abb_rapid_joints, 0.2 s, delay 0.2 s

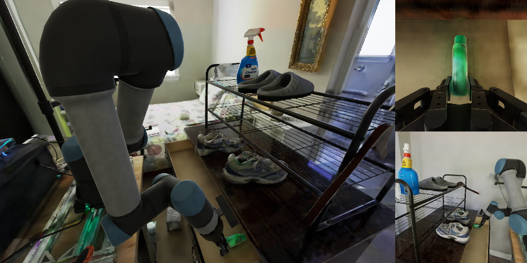R joints -239 -51 138 -188 -69 -61, 413 -256 -99, 39 3 -92, 7 -100 0, 24. Camera 265 -545 474, 22 87 -44, 97 -25 -3
MoveAbsJ [-238.8,-50.7,137.6,-188.1,-69.4,-60.7], vmax, fine, tool0;
g_MoveTo 23.7;

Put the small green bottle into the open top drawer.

MoveAbsJ [-238.6,-50.6,137.6,-188.3,-69.6,-60.6], vmax, fine, tool0;
g_MoveTo 63.6;
